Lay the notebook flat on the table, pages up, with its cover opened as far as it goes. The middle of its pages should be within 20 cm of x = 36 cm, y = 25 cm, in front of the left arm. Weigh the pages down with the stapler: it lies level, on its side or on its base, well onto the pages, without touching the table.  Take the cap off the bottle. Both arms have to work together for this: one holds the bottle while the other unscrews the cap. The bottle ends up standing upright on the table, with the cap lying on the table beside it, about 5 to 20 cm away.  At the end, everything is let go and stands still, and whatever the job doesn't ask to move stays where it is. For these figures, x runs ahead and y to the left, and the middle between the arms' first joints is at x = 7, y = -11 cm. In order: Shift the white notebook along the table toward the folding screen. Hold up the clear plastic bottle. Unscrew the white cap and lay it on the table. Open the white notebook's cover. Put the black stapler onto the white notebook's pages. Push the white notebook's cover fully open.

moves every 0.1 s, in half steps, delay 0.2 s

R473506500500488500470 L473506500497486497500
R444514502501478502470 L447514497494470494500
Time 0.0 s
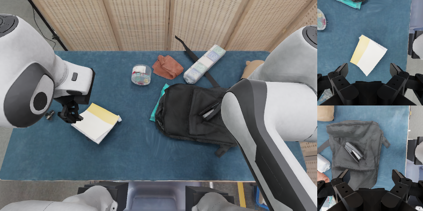C567 R562633300501600502494502400085e556551180 L438633305498600501495501400085e432551186

R426520504501474502474 L429520499491466490500
R432520504501476502484 L437518500491466490500
R437518505501476502493 L442514501491466490500
R435516505501474502500 L439514500491466490500
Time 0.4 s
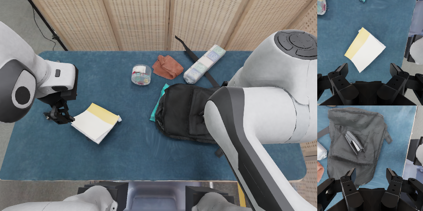C567 R551636300500600502510502401059e558551181 L427636305503600497515496401085e433550189

R432518504499474502500 L437516498493466490500
R434518503499476502500 L437516500493468492500
R435516505501476504500 L437514500493468492500
R434516503502476506500 L438514502491466490500
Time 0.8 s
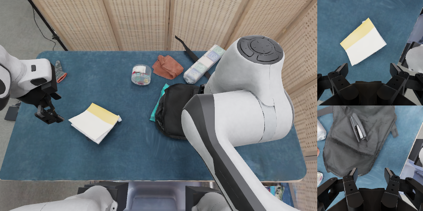C567 R537639301498600502529502404055e560549185 L414639304511599493539489409085e434547196

R434518501502476508500 L437516500491466490500
R434518501502476508500 L437516500491466490500
R432518502503478510500 L439514500493466492500
R433518499503478511500 L437514500493466490500
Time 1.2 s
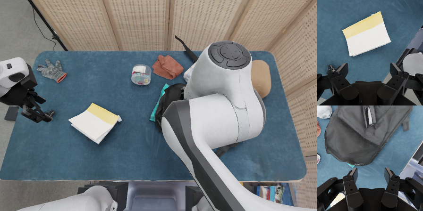C567 R523643301494600502546505411055e562547190 L400642304520598491560481423085e433545204

R434518501505478515500 L438514502491468490500
R433518499505480515500 L438516502491468490500
R432518498505480517500 L438516502491466492500
R432518498505478517500 L437514500493466492500
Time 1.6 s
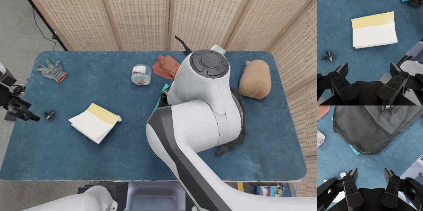C567 R509646301485599504559512420055e563546195 L387646303528596492576472441085e429543213

R432520498506480519500 L435514499493466490500
R435520499505480517500 L438514502493466490500
R432522498505482517500 L438516502491468490500
R434524497506482519500 L438514502491466490500
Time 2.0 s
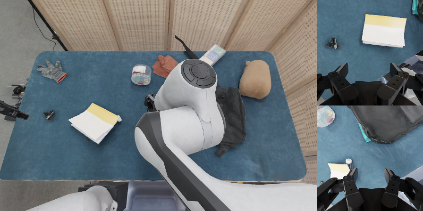C567 R495649300473596504569523431055e564544201 L374649303536593495587465464085e424543223

R435528501506484519500 L436514503493466490500
R439532500505486517500 L435514501493466490500
R440536502505486517500 L437516500493466490500
R440536502505488517500 L436514503493468490500
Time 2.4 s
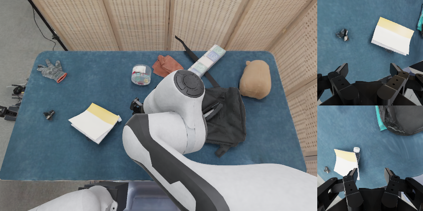C567 R482655299461592504574534442055e562543210 L361652303543590499590458490085e418545234

R444542502505490517500 L463508503496482495500
R444544502507492515500 L490500501
R444544502507494517500 L507496504
R447546504507494515500
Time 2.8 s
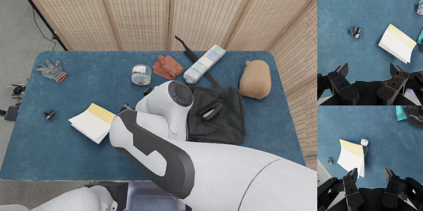C567 R470663299450587504574545450055e555543221 L351655303547588504588453507085e412548242

R470526505503496510500
R475524506502498508500
R472520504505496509500
R466532500505496509500
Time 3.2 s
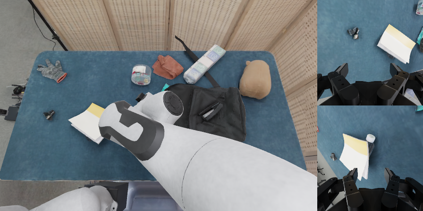C567 R461670299442582504572553454055e544545229 L351655303547588504588453507085e413547241

R478522503
R485510505502498506500
R486510502502498506500
R484518501502498506500
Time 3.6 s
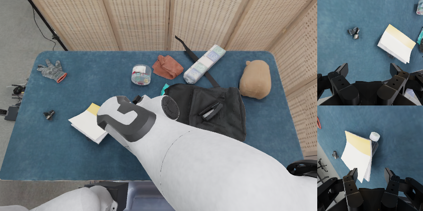C567 R457675299439579505570557457055e539546233 L351655303547588504588453507085e413547241

R484516503
R485508500501498504500
R488508502
R490512501501500504500
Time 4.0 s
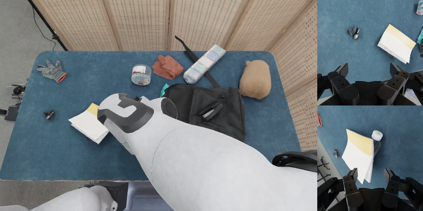C567 R454677299437577505569559459055e537547235 L351655303547588504588453507085e413547241

R489512503501500504500
R492506500
R496502501
hold
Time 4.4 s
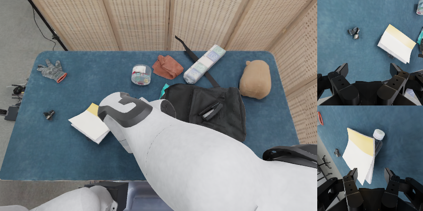C567 R452679299435576505568561459055e535548236 L351655303547588504588453507085e413547241

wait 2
R483518505
R467536508
R459548508
R461544508500502500500
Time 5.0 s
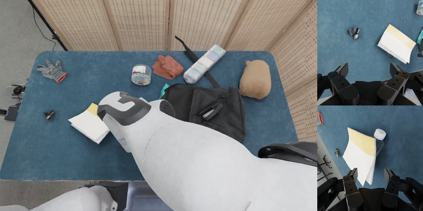C567 R450681300435576505568561459055e533549238 L351655303547588504588453507085e413547241

R471528507
R476524505
R484520503
R486516502
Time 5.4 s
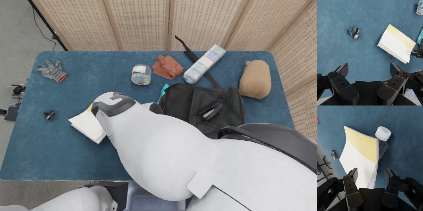C567 R443689301434575505567561459055e524555243 L351655303547588504588453507085e413547241

R492508500502500499460
R496502501502500499460
R500500500500502500460
R500500500500502500460
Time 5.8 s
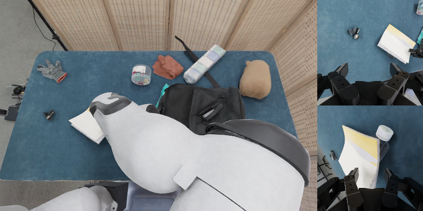C567 R440692301435575505567561459042e521557245 L351655303547588504588453507085e413547241

R500500500500500500467
R502502499499500498473
R492476507499500498473
R481448512499500498473
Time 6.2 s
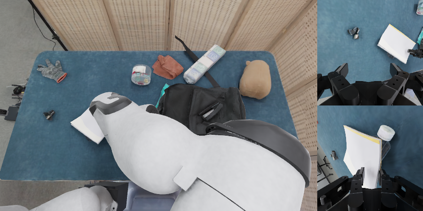C567 R440692301434575506567562459027e522556245 L351655303547588504588453507085e413547241

R467424521
R465426521500500500476
R458428525499500498479
R451416532499500498482
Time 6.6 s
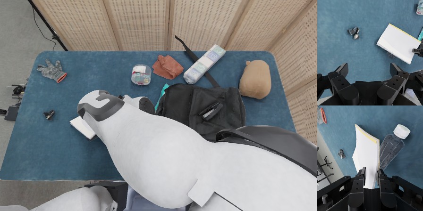C567 R435680304434575506567562459019e525554242 L351655303547588504588453507085e413547241

R461394522500500500483
R484388509500500500486
R502434499500498500487
R503478497499498498487
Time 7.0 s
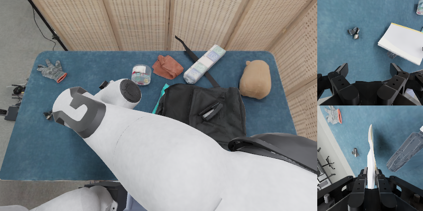C567 R426662310435575506567562459013e528551239 L351655303547588504588453507085e413547241

R501514498
hold
R497488503
R500492500
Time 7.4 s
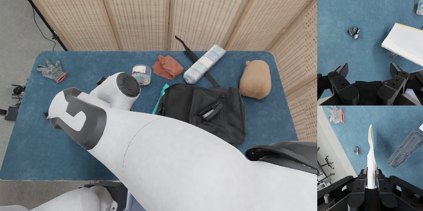C567 R427658309436576505568561459013e531549237 L351655303547588504588453507085e413547241

hold
hold
hold
hold
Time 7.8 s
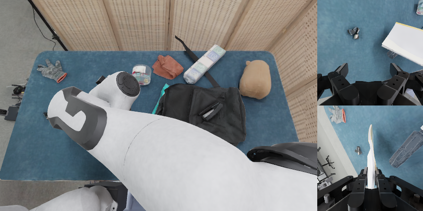C567 R427657309435576506568561459013e532549236 L351655303547588504588453507085e413547241

hold
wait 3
R521480502 L519506501499508504487
R543460504 L536512502500514506487
R558444505 L549514504501516510490
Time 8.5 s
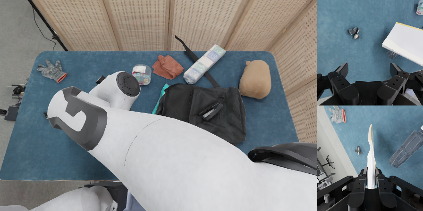C567 R427656310435576506568561459013e533549236 L351655303546589503588453506084e413547241

R562456504 L556516500502518512500
R559472503 L562518498500522513500
R564484504 L570522502500524513500
R566484505 L566522503500524515500
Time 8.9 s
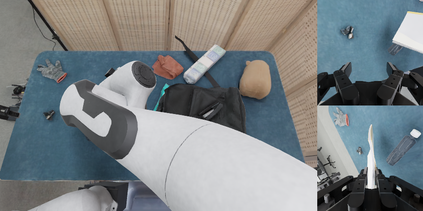C567 R439647311435576506568561459013e543545230 L361658303540591497591459494072e417545236

R571490506 L563520502500524515500
R571492506 L567518501500524515500
R568492504 L566520503502524514500
R566490505 L566522503502524514500
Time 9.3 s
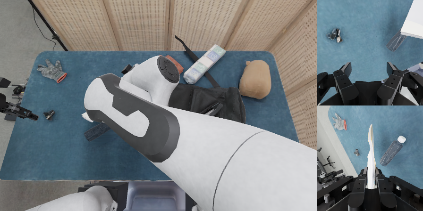C567 R453644312435576506568561459013e552543225 L375662304530595490592468477072e423544230

R568492504 L565522501500522515500
R569492506 L565520501500522515500
R569492506 L566520503502524512500
R568490504 L565520501502524512500
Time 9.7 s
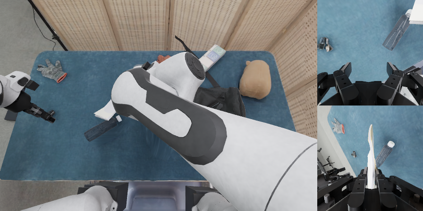C567 R467642313435576506568561459013e559543220 L389666305518597485589477460072e427543225

R568492504 L563520502500524515500
R568492504 L566518503500524515500
R569492506 L565518501502524512500
R569490506 L563520502502522512500
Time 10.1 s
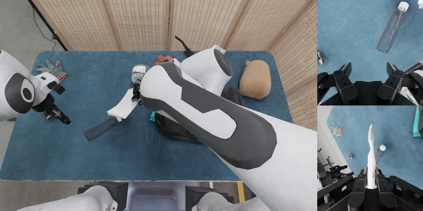C567 R481641314435576506568561459013e566543214 L402670306506598482582485444072e430543222

R569490506 L563522502502522514500
R569490506 L566524503502524514500
R569492506 L563528502502522512500
R569492506 L559532503499520511500
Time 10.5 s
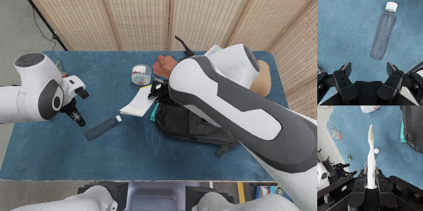C567 R496639315435576506568561459013e570544209 L416674307494598483571492430072e432543222

R539494503 L534520502500510506500
R532494503 L528520504501508504500
R533496505 L524520503501510504500
R546494507 L536528502502510506500
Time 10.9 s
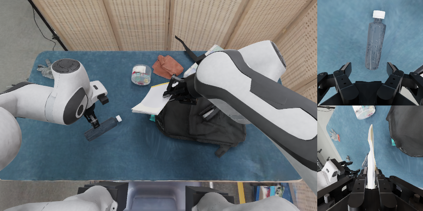C567 R507638316435576506568561459013e573545206 L426679307485598484563496422072e434543226

R528494504 L525520501501506504500
R504496501 L513512500501504502500
R496500501 L510512499501504502500
L517516501501506502500
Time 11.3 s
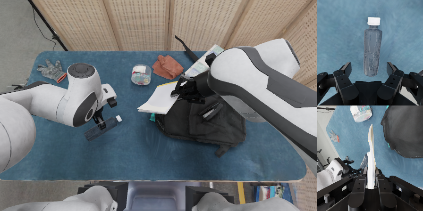C567 R514637317435576505568561459013e573545204 L431683307481597485558499419072e435543230

R501500504 L517514501
L511510501501502502500
L511510501
L513512502501504502500
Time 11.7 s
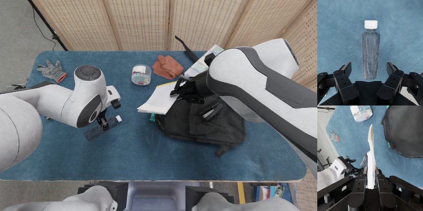C567 R513637317435576505568561459013e573545204 L434686307480597485556499417072e436543232

L513512500
L506506500
hold
hold
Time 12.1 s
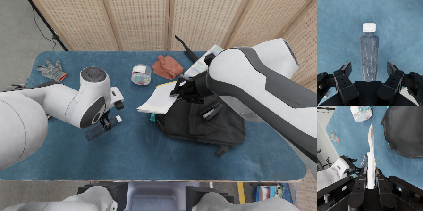C567 R513637317435576506568561459013e573545204 L436688307478597486554500416072e436543234

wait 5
L494528495
L487558491
L485568492
L486564496
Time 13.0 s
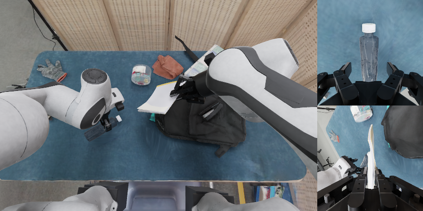C567 R513637317435576506568561459013e573545204 L435691307478597486554500416072e436544237

L485558498
L488548495
L491534498
L495508506501502502460
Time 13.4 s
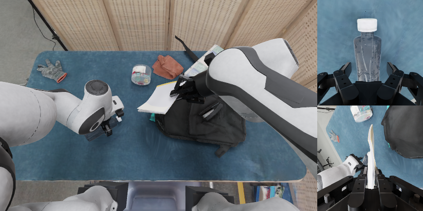C567 R513637317435576506568561459013e573545204 L432706304479597485554499416072e434547250

L499502502501502502460
L500502500500500500460
L500502500500498500460
L500502500500500500460
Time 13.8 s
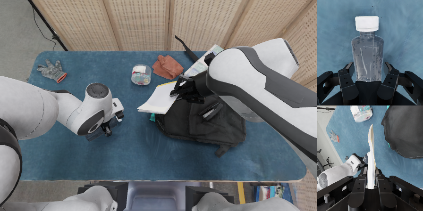C567 R513637317435576506568561459013e573545204 L432707305478597486553500415056e433549254

L500502500500500500460
L500502500500500500460
L500502500500500500460
L500490500
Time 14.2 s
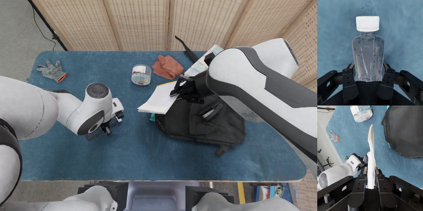C567 R513637317435576506568561459013e573545205 L432706305478597486554500416049e433548253

L500478500
R482502501500496500490 L490450495501498496490
R461504503500494500490 L481430487504498493490
R452506506498492501490 L476428482505498490490
R448508509500492500490 L466442477504496486490
